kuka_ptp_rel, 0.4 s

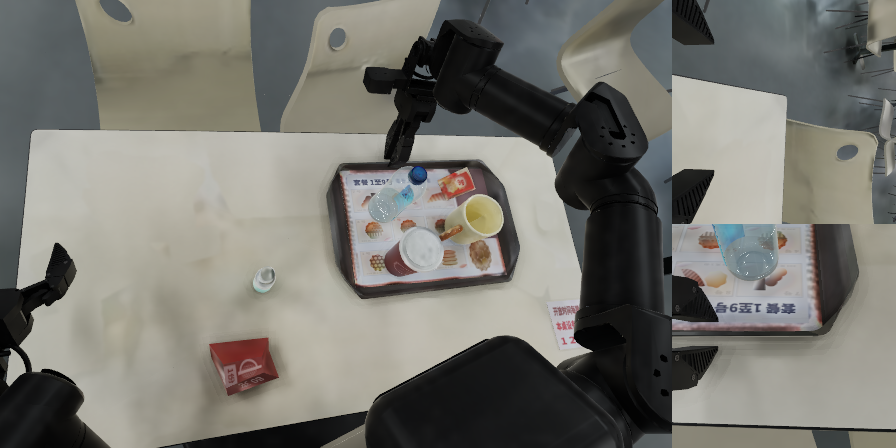R joints -84 -48 104 -65 -25 33 87, 455 -356 30, -39 17 -90, 87 -26 -43, 24. L joints 0 9 23 -132 -28 67 -62, 482 349 119, 79 -21 -58, -25 -97 1, 108. Camera 203 137 859, 17 -34 -92, -40 -88 25

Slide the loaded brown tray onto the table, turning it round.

R: PTP_REL {A1 -4.42, A2 1.22, A3 0.09, A4 3.93, A5 1.95, A6 -1.46, A7 6.13}
R: GRIP(44.9)
